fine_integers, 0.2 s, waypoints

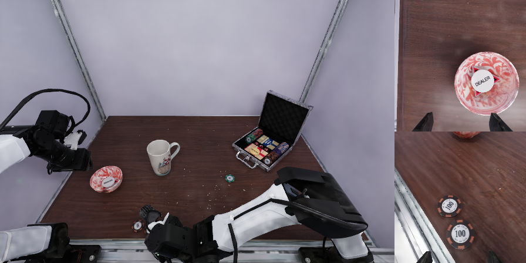R 69 138 48, 49 63 -60, 80 -60 1, 57. L 238 409 151, 41 1 -91, 4 -100 0, 57. Camera -178 6 652, 77 1 -63, 1 -100 0
6878,13793,4824,-22424,-11202,-11285,5653,23787,40939,15103,-30677,-583,-6496,5675

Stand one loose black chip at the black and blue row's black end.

7004,13937,5040,-22495,-11023,-11454,5680,23769,40940,15113,-30693,-565,-6483,5645
